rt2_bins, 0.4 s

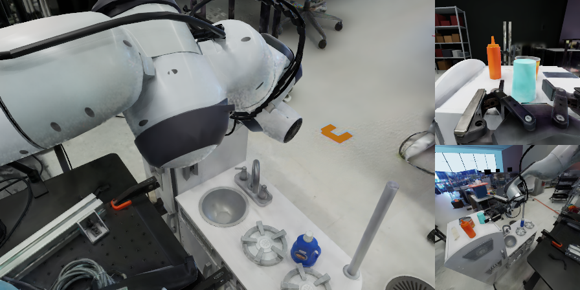R 627 402 403, -12 99 0, 99 12 0, 73. Camera 190 -365 924, 40 62 -67, 84 -54 0

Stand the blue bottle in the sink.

0 128 128 128 128 128 128 42
